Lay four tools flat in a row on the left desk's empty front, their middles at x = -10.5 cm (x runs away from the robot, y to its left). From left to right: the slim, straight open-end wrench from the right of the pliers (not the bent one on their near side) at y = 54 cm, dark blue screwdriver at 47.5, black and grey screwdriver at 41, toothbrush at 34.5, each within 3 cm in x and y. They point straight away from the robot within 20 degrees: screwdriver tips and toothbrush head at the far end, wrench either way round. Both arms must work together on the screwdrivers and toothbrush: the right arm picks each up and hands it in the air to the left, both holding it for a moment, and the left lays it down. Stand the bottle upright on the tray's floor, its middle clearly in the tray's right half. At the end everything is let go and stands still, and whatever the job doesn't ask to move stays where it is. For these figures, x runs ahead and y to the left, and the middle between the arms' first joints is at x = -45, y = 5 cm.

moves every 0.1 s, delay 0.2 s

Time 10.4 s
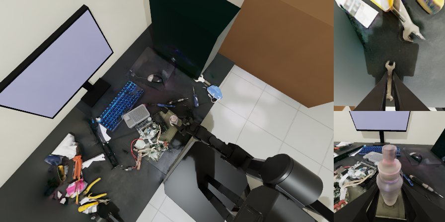C576 R508712289420534550553499585045e613719233 L420740152487599505564504577011e477672092

L499500498
hold
hold
hold
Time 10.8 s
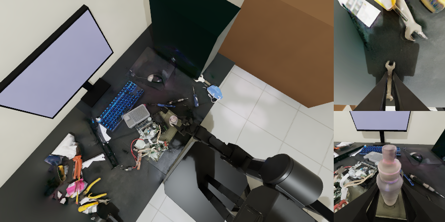C576 R508713289420534550553499585045e613719233 L420740151487599505564505577011e476671092

hold
R500500500500500500530 L499499501500500500514
R500500500500500500530 L499499501500500500513
R500500500500500500528 L499499501501500500512
R500500500500500500508
hold
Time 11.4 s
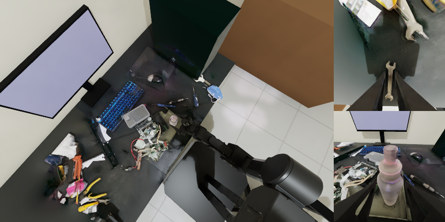C576 R508712289420534550553499585070e613719233 L420740151487599505564505577022e476671092

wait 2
R504499498 L500495499
R507498496 L501490498
R514495493 L503479499501500502500
R519490491499500500500 L507472501501501504500
R526490490498502499500 L515466507503504508500
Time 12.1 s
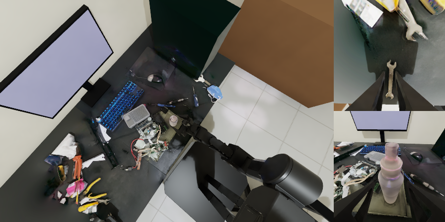C576 R509713288420534550553500585074e615719231 L419737151486599505563505577023e476670091

R531489493497504499500 L521464512504506511500e506475480
R537493496494506498469 L527464522506508516527e509480481
R538493498492507497469 L530465529507510520527
R537497504490509496481 L539475539509511521517
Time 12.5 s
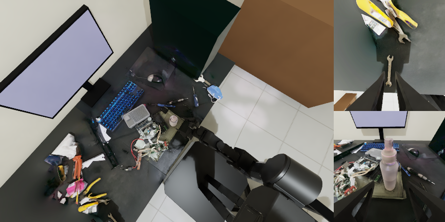C576 R519711283423539550555502583068e621718226 L421723153472596510563511577028e478664085

R533499509488510496500 L543481543509511521500
R528503517487511495500 L546486548511510520500
R524504520487511495500 L550493549510511519500
R517503527487512495500 L550496549510511518500
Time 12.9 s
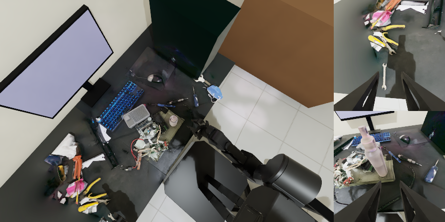C576 R533713285434554551566510575042e626716222 L429710165441577523564527572050e482665083

R510499532488512496500 L548496547510510518500
R505500537487512496500 L545495544510509518500
R505506538486512494500 L545497544510509517500
R505506541487512494500 L543496542509508518500e533546526
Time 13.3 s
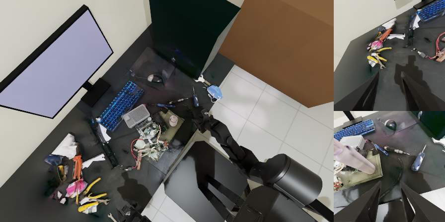C576 R541716294448570549579517560042e620718226 L442704183422549540561540569050e488681089

R506506543487512493500e479497546 L542498541509508518500e535544528
R509507545487512492500e484493551 L540501540509507518500
R509506547488511491500 L537502539507506518500
R508506544487512492500 L536501541507506517500
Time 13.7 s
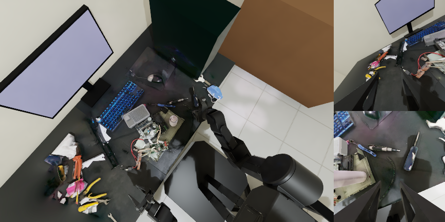C576 R543720306462584538588522541042e612716242 L457696201418513555554549569050e498698100

R515506547491507485500 L534497543507506517500
R514504546492507487500 L529492548505505514500
R502507532488509493500e494459550 L526488551504503511500
R506509526490507492500e495464539 L521485548504502506500
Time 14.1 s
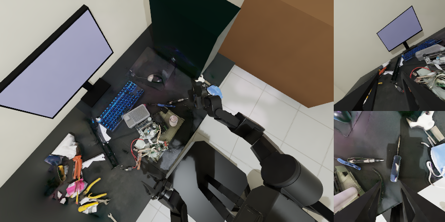C576 R547722322476593527596518522042e622699277 L471693217423484562545556570050e507709113

R512501533495507492500 L519488543502502501500
R509498525496507496500 L513490530e511510532
R504500514496504498500 L509492521e510507523
R504499509498502498500e502484513 L504497510
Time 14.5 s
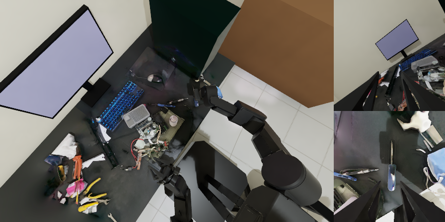C576 R548725330485598516598514510042e619689290 L479687234427475564542558570050e510715130

R505496509e503486511 L499497503
R505493510 L499498500
R503494507 L499498500
R502495507 L499498500
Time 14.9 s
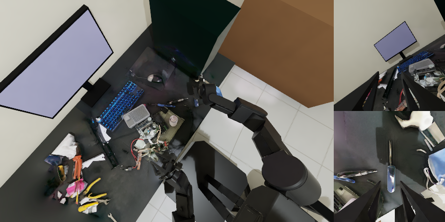C576 R548727331487598512599512509042e618685293 L481686238427476564543557570050e513717134

R503495507 L499498500
R503495506 L499498500
R502497504
R500498502
hold
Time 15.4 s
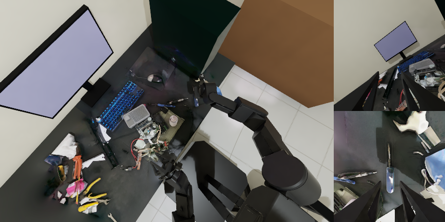C576 R549726332487598513599512508042e619685294 L481686238427475564542557570050e513717134

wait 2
R500504501
R499508501
R498517499
R496525497498501501500e497502499
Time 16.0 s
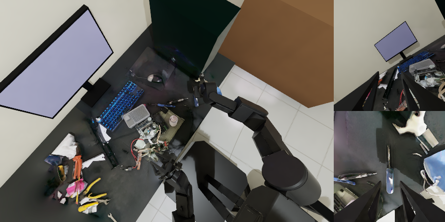C576 R549726333488598514599511508042e619685294 L481686238427475563542557571050e513717135

R494533493497501501500e495504498
R497533495
R497525495
R495521491497501500500
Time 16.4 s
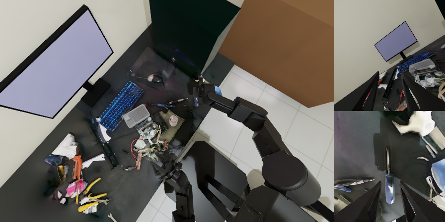C576 R548733336487598516599512507042e618685294 L481686238427475563542557571050e513717135

R496514490
R499510491e500501499
R499508492e501500500
R499505494
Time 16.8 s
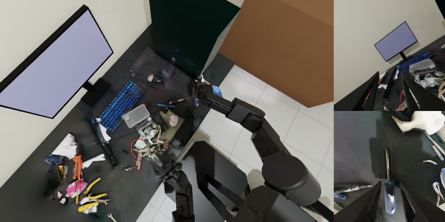C576 R547737336487598516599512505042e616687293 L481686238427475563542557571050e513717135

R500503496
R500503496
R500503497499499500460
R500502497499499500460
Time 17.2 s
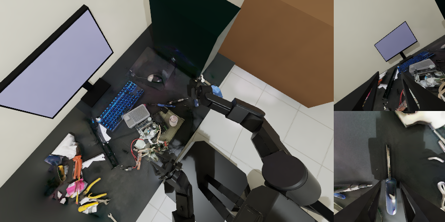C576 R547738335487598514599513505042e616687293 L481686238427475563542557571050e513717135

R500502497499500500472
R500502498500500500476
R500502498499500500476
R500502498499500500476
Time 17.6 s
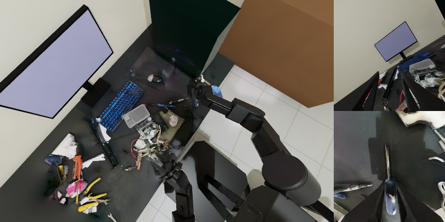C576 R547738334487598514599513505025e616687293 L481686238427475563542557571050e513717135

R501497498
R502492498
R502480499
R502467502502499501490
R495452502504497504490e509470520
R486441499505495506490e506465523
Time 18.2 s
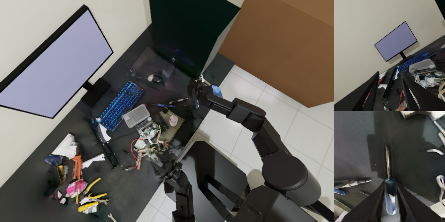C576 R548737331488599510599512504025e617685294 L481686238427475563542557571050e513717135

R475435494508492508490
R466438485507491511490
R460441476506489513490
R458439475507489514490e486479515
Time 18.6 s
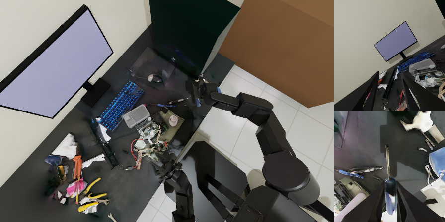C576 R544719328481597512598518510025e619675300 L481686238427475563542557571050e513717135

R456438474506489515490e481477516
R458437474507488514490
R460439475506490515490
R458441470506489515490
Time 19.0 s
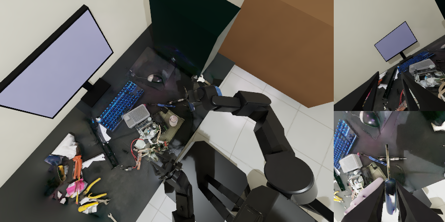C576 R529699317464592513591532524025e613669305 L481686238427475563542557571050e513717135

R454448463505488515490e464487508
R453453462506488515490e462489506
R454465460506488514490
R453476454504488514490
